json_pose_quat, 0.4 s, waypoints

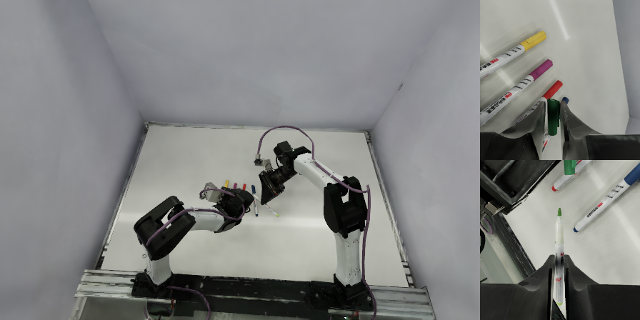R 310 -38 87, -25 65 -72, 54 -52 -66, 9. L 358 67 52, 86 16 -49, 51 -39 76, 13. Camera -118 25 978, 57 4 -82, 5 -100 -1
{"right": {"position": [0.310, -0.038, 0.087], "rotation": [0.376, -0.872, -0.313, 0.006], "gripper": 0.009}, "left": {"position": [0.358, 0.067, 0.052], "rotation": [0.217, 0.700, 0.507, 0.454], "gripper": 0.013}}

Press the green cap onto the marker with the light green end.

{"right": {"position": [0.316, -0.032, 0.094], "rotation": [0.387, -0.865, -0.318, -0.012], "gripper": 0.000}, "left": {"position": [0.368, 0.063, 0.092], "rotation": [0.264, 0.656, 0.524, 0.475], "gripper": 0.000}}
